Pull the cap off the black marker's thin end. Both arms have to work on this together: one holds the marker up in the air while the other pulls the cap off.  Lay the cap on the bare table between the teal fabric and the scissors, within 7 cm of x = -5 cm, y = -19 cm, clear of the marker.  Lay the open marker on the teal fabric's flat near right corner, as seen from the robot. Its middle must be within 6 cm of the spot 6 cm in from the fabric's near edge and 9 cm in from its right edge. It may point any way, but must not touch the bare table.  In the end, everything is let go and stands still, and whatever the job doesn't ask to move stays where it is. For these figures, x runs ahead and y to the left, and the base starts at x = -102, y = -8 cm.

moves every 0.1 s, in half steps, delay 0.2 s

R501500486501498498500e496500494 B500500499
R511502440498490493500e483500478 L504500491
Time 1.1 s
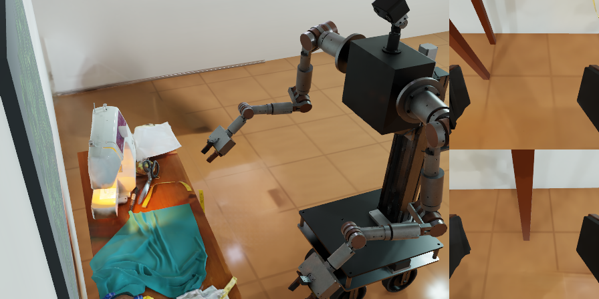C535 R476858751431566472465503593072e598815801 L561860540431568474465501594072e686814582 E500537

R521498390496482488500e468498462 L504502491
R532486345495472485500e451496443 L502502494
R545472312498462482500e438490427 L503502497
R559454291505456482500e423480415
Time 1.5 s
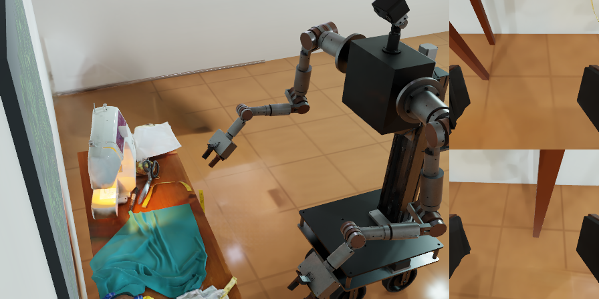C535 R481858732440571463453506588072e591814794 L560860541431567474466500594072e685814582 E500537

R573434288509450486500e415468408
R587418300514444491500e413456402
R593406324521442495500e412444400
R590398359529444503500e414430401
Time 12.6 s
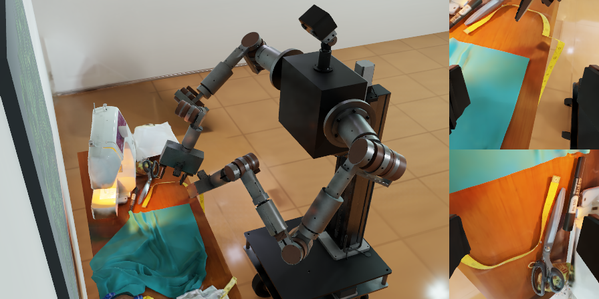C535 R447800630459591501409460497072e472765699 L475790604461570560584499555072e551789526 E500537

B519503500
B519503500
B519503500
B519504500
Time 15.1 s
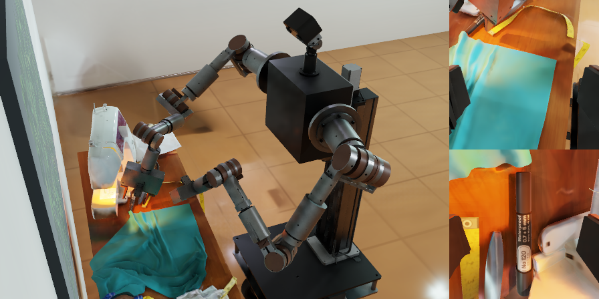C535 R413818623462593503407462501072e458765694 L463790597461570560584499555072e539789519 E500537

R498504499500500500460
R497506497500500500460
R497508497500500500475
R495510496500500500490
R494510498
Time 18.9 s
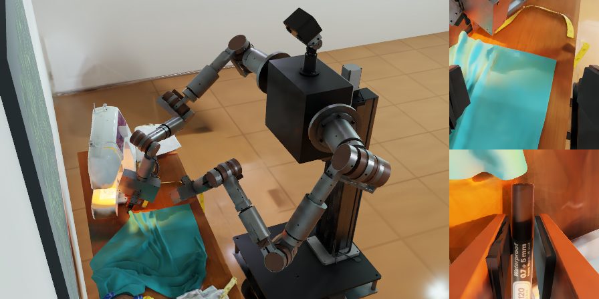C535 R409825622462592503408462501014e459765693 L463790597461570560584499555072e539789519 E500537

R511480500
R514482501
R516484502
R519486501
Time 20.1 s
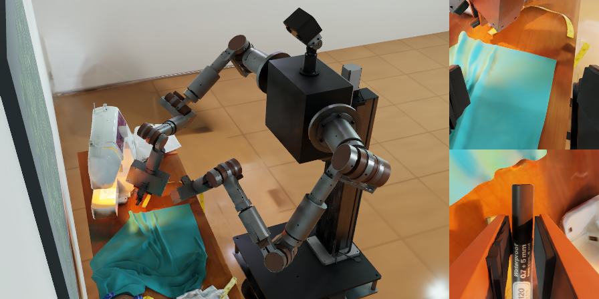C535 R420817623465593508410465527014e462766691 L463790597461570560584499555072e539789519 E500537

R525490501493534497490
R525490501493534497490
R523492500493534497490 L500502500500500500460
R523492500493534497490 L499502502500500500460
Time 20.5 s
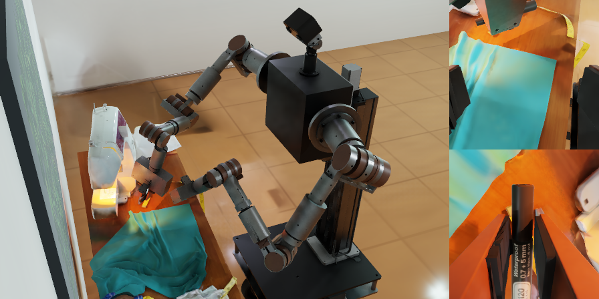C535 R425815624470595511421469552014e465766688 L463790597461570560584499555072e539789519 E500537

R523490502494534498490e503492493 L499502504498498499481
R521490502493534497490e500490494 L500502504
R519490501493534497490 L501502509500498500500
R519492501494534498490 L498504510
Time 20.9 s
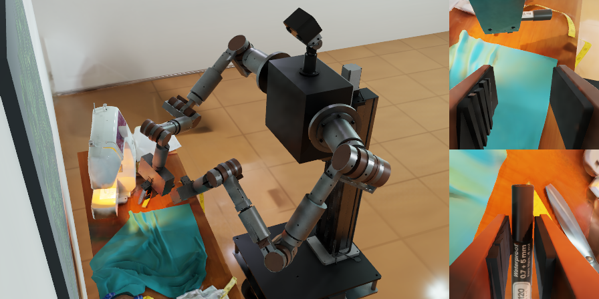C535 R431812625476596514440474576014e467766686 L463791597461571559583500556033e539789520 E500537

R521492502493534497490 L499504513500496500500
R521492502493534497490 L499504513
R519492501493534497490 L501506515500496500500
R520492499493534497490 L500506517500494500500
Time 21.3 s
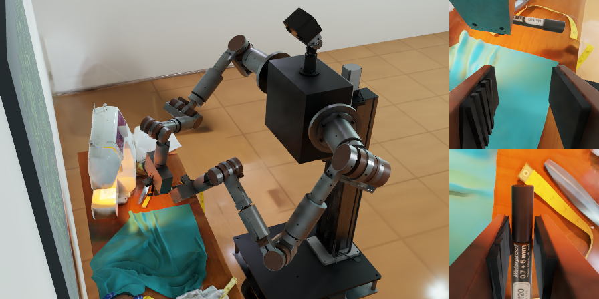C535 R434811625481597514459479589014e469766684 L463791599459571558582500557033e539790522 E500537

R519494501493534495490e498498499 L498506521500494500500
R517494500493532495490e495498502 L498506521500494500500
R508496501496518499490 L501506513
R508496501496518499490 L500504511500496500500
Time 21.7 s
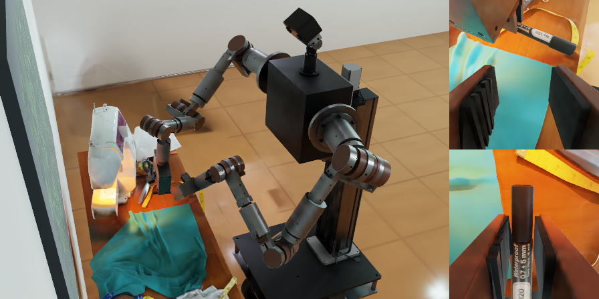C535 R439809625488598513484485598014e470767683 L462792603456571556579500561033e539792525 E500537

R513494501496528499490 L499504514
R511498500496520499490 L501504513500498500500e499502502
R509496499494518498490e493502508 L500504511500496500500
R510496502494526498490e491500507 L498506510
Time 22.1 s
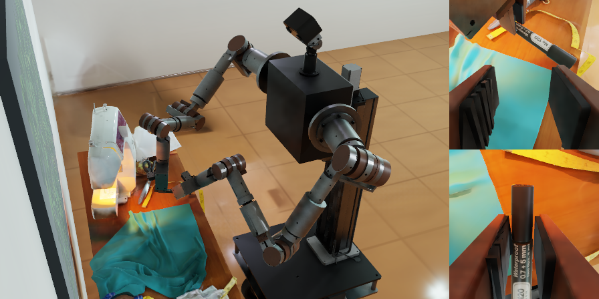C535 R442808625492599511501489599014e470767683 L462793606455570555577500563033e539792528 E500537

R507496503496522499490 L499504513500496500500
R508498501496520499490 L500502511
R509498499496522499490 L500504511
R509498499496520499490 L499504508502498501500
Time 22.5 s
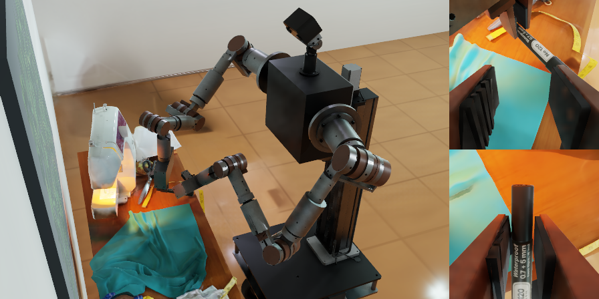C535 R443807626494599509519492598014e470768684 L462793608453571554576501565033e539793529 E500537

R506498500498512499490e490500509 L500502504
R506498500498512499490e486498509 L500502504500498500500
R504496501496518499490 L500502506
R504500501496518499490 L500502506
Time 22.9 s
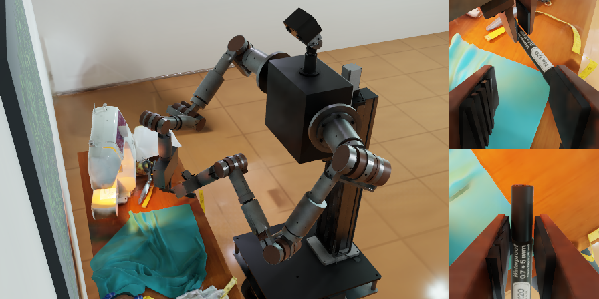C535 R445806625496600508530494595014e471769684 L462794609452570553575501566033e539794530 E500537

R504500500496514499490 L500502504500498500500
R504500500498508499490
R504500500498510499490e490498509 L500502504
R504498501498514499490e487500510 L499502504
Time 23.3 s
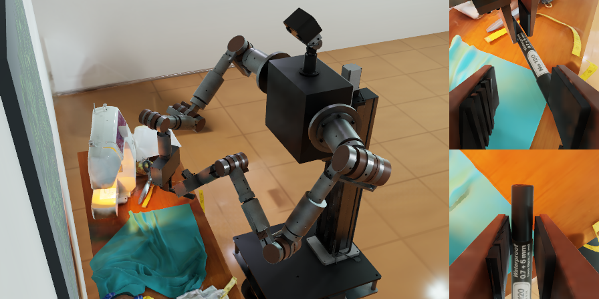C535 R446806625498600506540495592014e470770685 L462794610452570553574501567033e539794532 E500537

R503498503498516499490 L499502504500498500500
R504498500496516499490 L500502504
R503500499498510499490 L501502503
R504500500498514499490 L499502502
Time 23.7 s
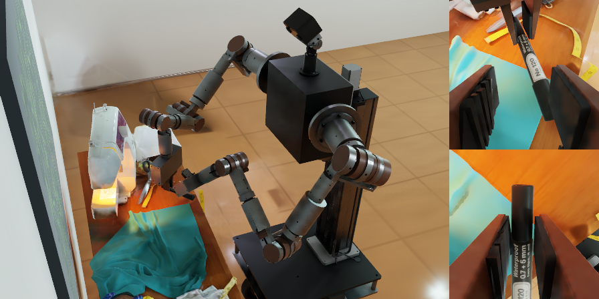C535 R446806626499600504550497587014e470770686 L462794611451570552574501567033e539794532 E500537

R504498500496520499490e492504510 L499502502
R504498500494520498490e489504513 L501502503
R501498503496514499490 L501502503500498500500
R502500501496520499490 L499500502
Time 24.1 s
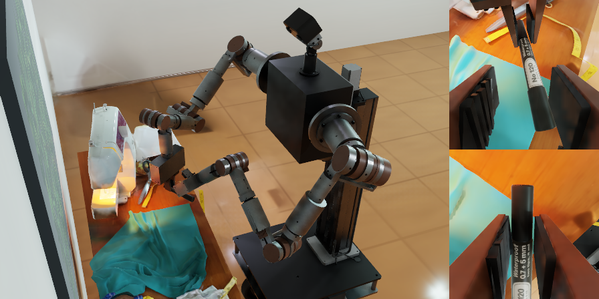C535 R448805625501600501561499579014e470772687 L462794611451570552574501568033e539794532 E500537

R504500500494532498490 L499502504e495494496
R504500500496520499490 Le494494493
Re493500506
Re492498505
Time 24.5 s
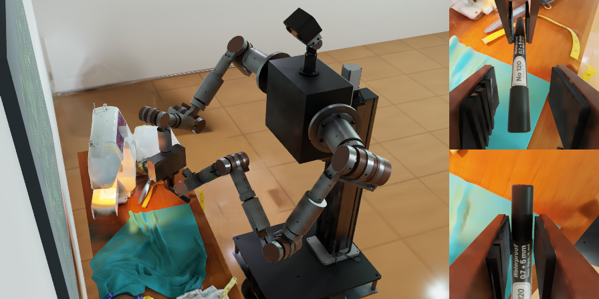C535 R448805626502600498573500569014e470773688 L462795612451570552573501568033e539794533 E500537

hold
hold
hold
hold
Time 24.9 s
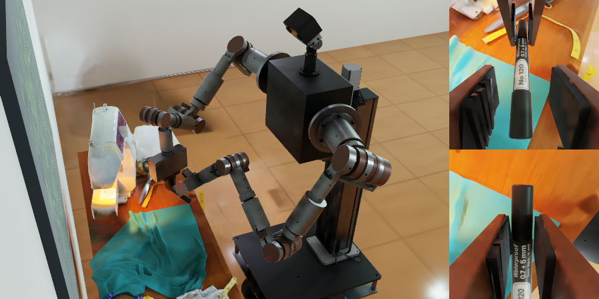C535 R449805625502600498573500569014e470773688 L462795612451570552573501568033e539794532 E500537

hold
L497508501
L493516502
L495512502
L495512502
L492514503
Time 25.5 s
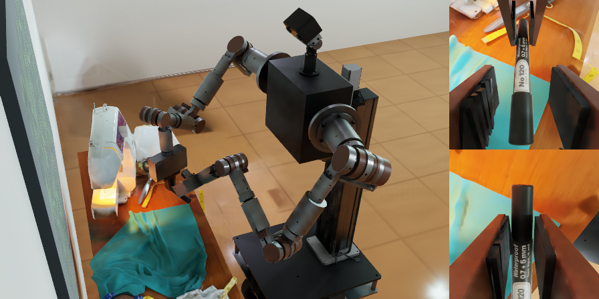C535 R449805625502600498573500569014e470773688 L461797612451570552573500568033e539794532 E500537

L492514503
L494510504
L496508505
L496510505
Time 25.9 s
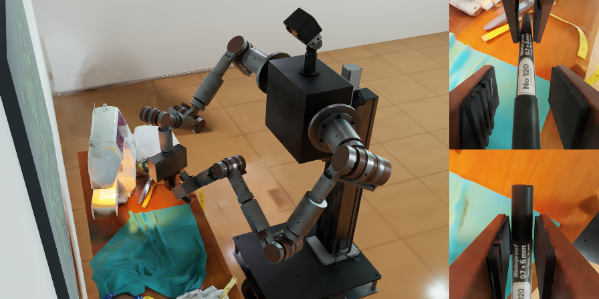C535 R449805625502600498573500569014e470773688 L459799613451570552573500568033e540795533 E500537

L494510504
L494508504
L496508505
L499504504
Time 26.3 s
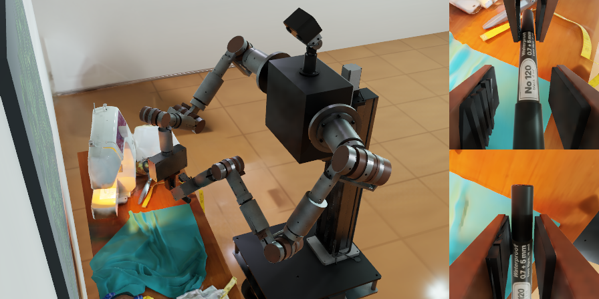C535 R449805625502600498573500569014e470773688 L458801614451570552573500568033e540795533 E500537

L499504504
L497504503
L497504503
L497506503
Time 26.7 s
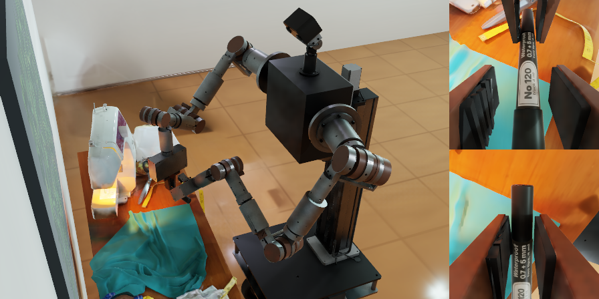C535 R449805625502600498573500569014e470773688 L457802615451570552573500568033e540795534 E500537

L497506503
L497504503
L497504501
L499502502
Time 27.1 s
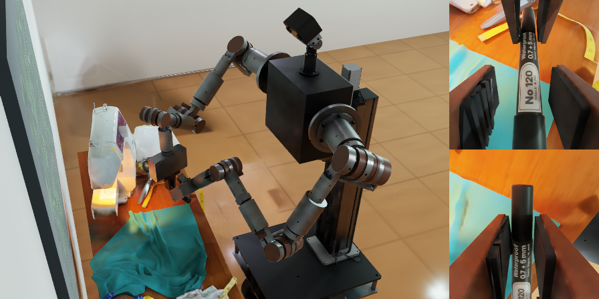C535 R449805625502600498573500569014e470773688 L457803615451570552573500568033e540795534 E500537

L499504504
L497504503
L497504501e494494493
L497504503e494494493
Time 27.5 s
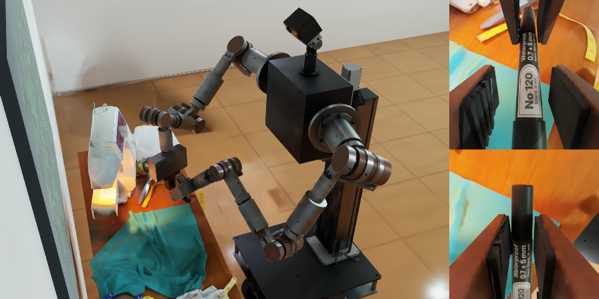C535 R449805625502600498573500569014e470773688 L456804616451570552573500568033e540795534 E500537

L497504503
L499504502
L499502502
L500502500500500500467
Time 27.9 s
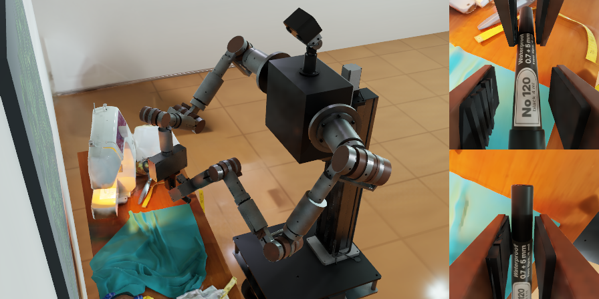C535 R449805625502600498573500569014e470773688 L456805617451570552573500568033e540795534 E500537

L500500500500500500467
L500500500500500500483
L500500500500500500483
L500500500500500500483
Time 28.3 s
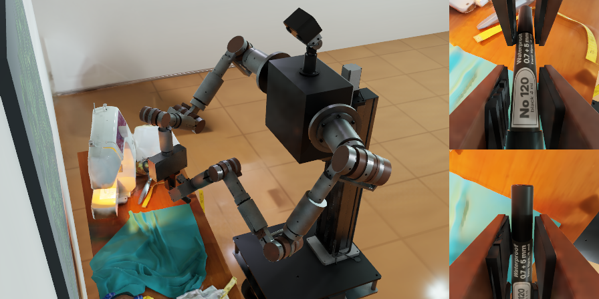C535 R448805625502600498573500569018e470773688 L456805617451570552573500568018e540795534 E500537

hold
hold
hold
hold
R500500500500500500514
R500500500500500500510
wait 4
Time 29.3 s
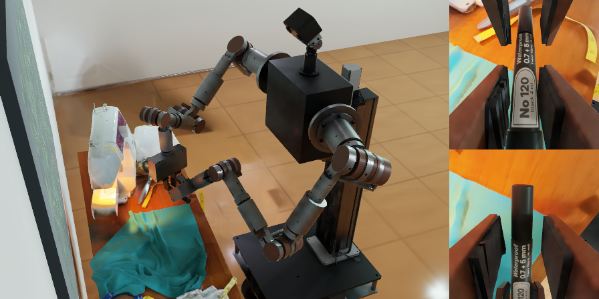C535 R448805625502600498573500569024e470773688 L456805617451570552573500568018e540795534 E500537

hold
R493502508
R486502514
R485502516
R488502515
R493502508500500500476
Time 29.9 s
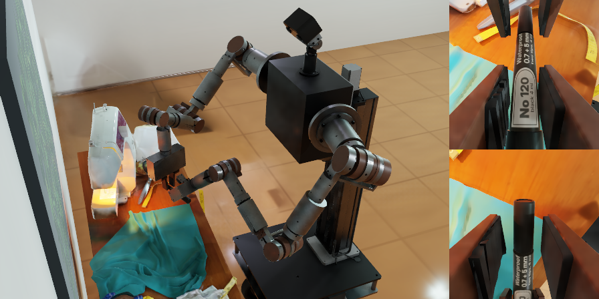C535 R446805628502600498573500569024e469773690 L456805617451570552573500568018e540795534 E500537

R497502501500500500476e488496508
R500500500500498500487e489496506
R497500501500500500487
R500500500500500500487
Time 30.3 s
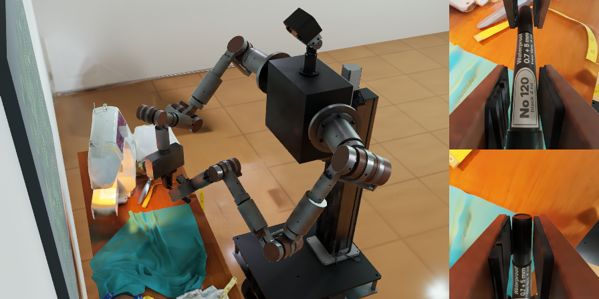C535 R445805629502600498573500569013e467774691 L456805617451570552573500568018e540795534 E500537

R496500505
R492502510
R490500509
R489500511
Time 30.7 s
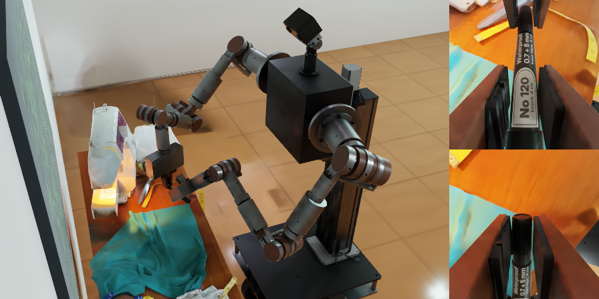C535 R445805629502600497572501569013e466774692 L456804617451570552573500568018e540795534 E500537

R489500511
R490502509e483496515
R490502509e483496515
R492500510
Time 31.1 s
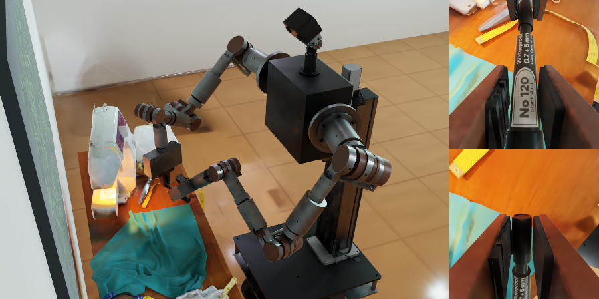C535 R443806632502600497572500569013e465774694 L456804617451570552573500568018e539795534 E500537

R493500506
R494500504
R496500505
R496500505
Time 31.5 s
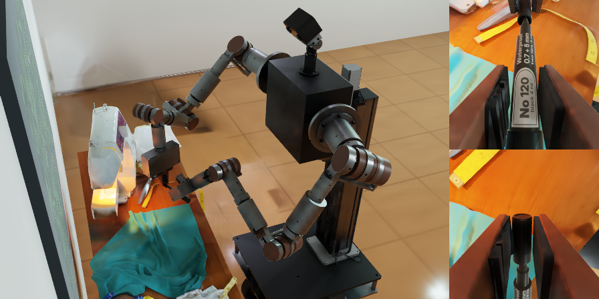C535 R441806633502600498572500569013e463773696 L456804617451570552573500568018e539795534 E500537

R496500505
R497500503e487496510
R497502503e485494511
R496500505
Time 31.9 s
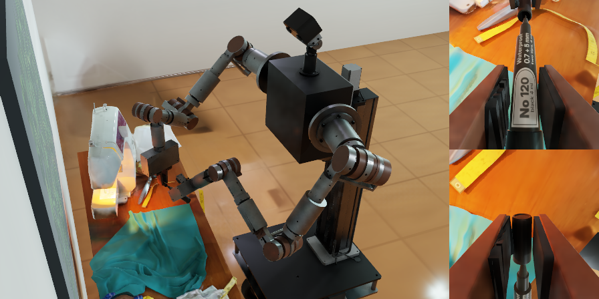C535 R440806634502600497572500569013e462773697 L456804617451570552573500568018e539795534 E500537

R496500505
R497500503
R497500503
R497500503
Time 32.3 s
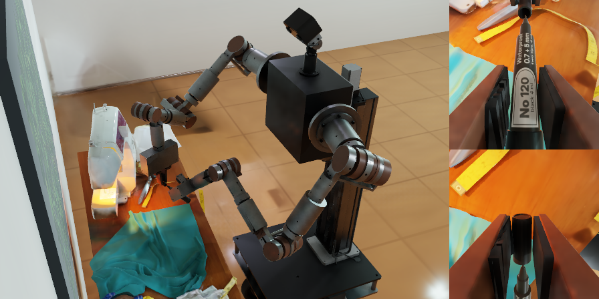C535 R440806634502600498572500569013e461773698 L456804617451570552573500568018e539795534 E500537

R496502505
R496502505
R497500503e487494512
R497500503e485492511
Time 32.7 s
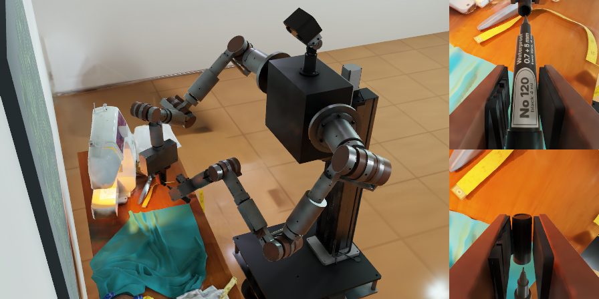C535 R439806635502600498572500569013e460773699 L456804617451570552573500568018e539795534 E500537

R497498503
hold
hold
hold
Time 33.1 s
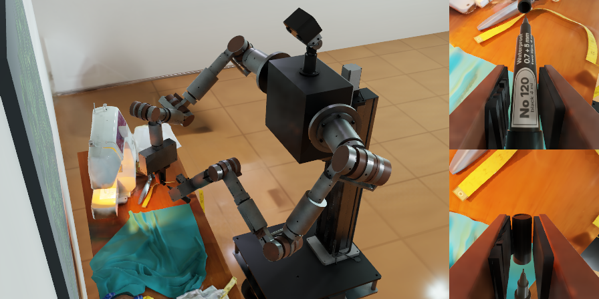C535 R438806636502600498572500569013e459773700 L456805617451570552573500568018e540795533 E500537

hold
R505508504 L500508489500502500490
R510516506 L501514481500506500490
R509512504 L501510486
R509512504 L501510486498504499490
R513518505 L502514479500506500490
R514520508 L499514474500506500490
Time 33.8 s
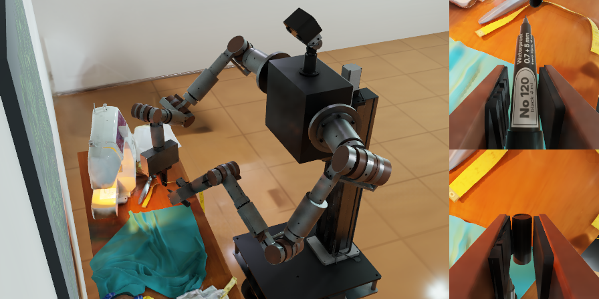C535 R441808637502600498572500569013e459775702 L456807613453570554576501565018e541795529 E500537

R514520508e498512516 L501516475501508498490
R515520506e498510516 L500514477500508500490
R510516506 L499512480
R510514506 L501514481500504500490
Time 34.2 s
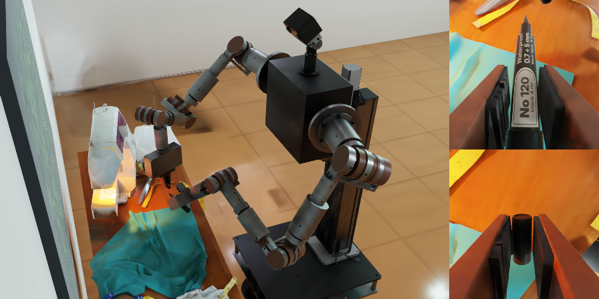C535 R443812638502600498572500569013e460777704 L457810609457570557580500561018e542794525 E500537

R510516506 L502516477500508500490
R511518504 L500516477498508499490
R511518504 L500514478500506500490
R509516504 L499512480500504500490
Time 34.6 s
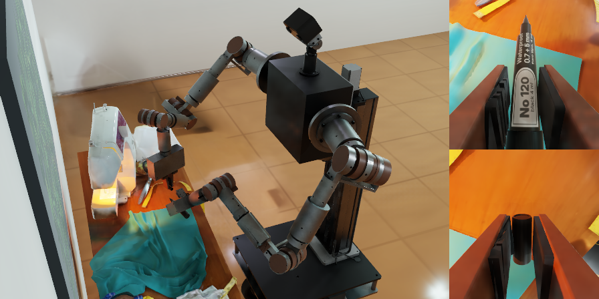C535 R446816639502600498572500569013e461780706 L457813604460570559583500556018e544794519 E500537

R507512503 L500512483501504498490
R507512505 L501512487
R505514504e496502511 L501512487500502500490
R504512501e494500510 L502512490500504500490
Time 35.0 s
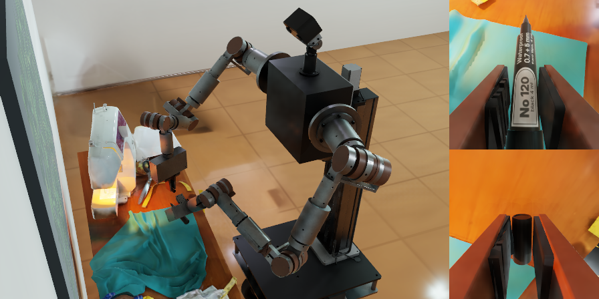C535 R448819640502600497572500569013e462782707 L457816601462570560584500554018e544793516 E500537

R503510503 L501512492
R504510501 L499512491498502499490
R502506501 L500506496
R502506501 L501504498
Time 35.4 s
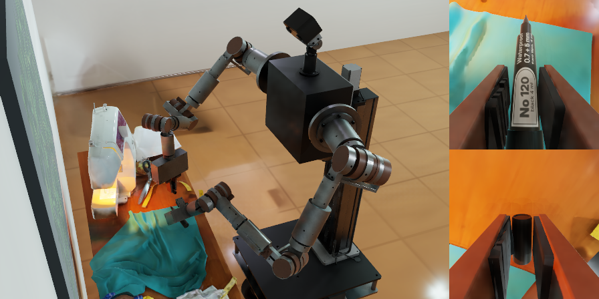C535 R448820640502600497572501569013e462782709 L457818599463570561585500552018e545793515 E500537

R500508500 L500508500
R500510500 L500510500
R500508500 L501510498
R501506503 L501508498
